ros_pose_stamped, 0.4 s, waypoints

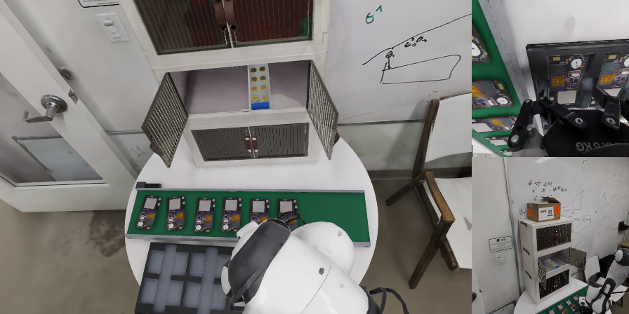R 429 -31 40, -3 26 -97, -100 -1 3, 84. Camera 166 -185 1166, 50 20 -84, 14 -98 -15
pose: {position: {x: 0.4286, y: -0.0305, z: 0.0398}, orientation: {x: -0.705, y: 0.697, z: 0.102, w: 0.083}}
gripper: {position: 0.0840}

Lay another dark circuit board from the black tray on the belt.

pose: {position: {x: 0.4328, y: -0.0324, z: 0.0419}, orientation: {x: -0.718, y: 0.684, z: 0.094, w: 0.088}}
gripper: {position: 0.0835}
